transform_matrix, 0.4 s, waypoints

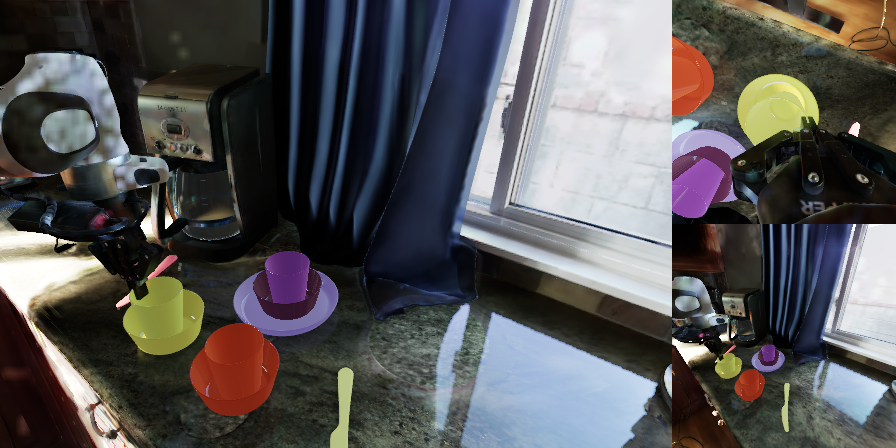R 398 166 80, 3 -10 -99, -32 94 -10, 3. Camera 193 -407 481, 68 57 -47, 64 -76 1
matrix: -0.946 -0.324 0.028 0.398 -0.325 0.941 -0.099 0.166 0.006 -0.103 -0.995 0.080; gripper: 0.003

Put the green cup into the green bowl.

matrix: -0.943 -0.332 0.039 0.401 -0.334 0.934 -0.126 0.160 0.005 -0.132 -0.991 0.079; gripper: 0.026
